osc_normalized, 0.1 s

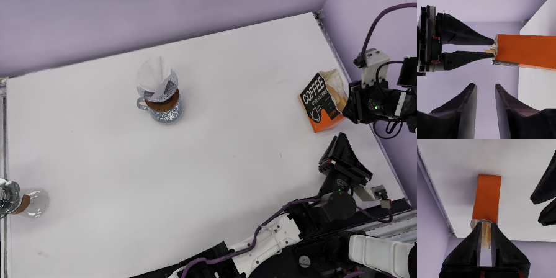R 332 -428 151, 58 5 -82, -10 99 -1, 13. L 261 -378 143, 69 -72 6, 5 -3 -100, 20. Camera 138 -3 781, 31 -8 -95, -25 -97 0

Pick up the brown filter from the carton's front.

[0.001, 0.003, -0.001, -0.003, -0.004, 0.003, 0.69, 0.000, 0.000, 0.000, 0.000, 0.000, 0.000, 0.56]
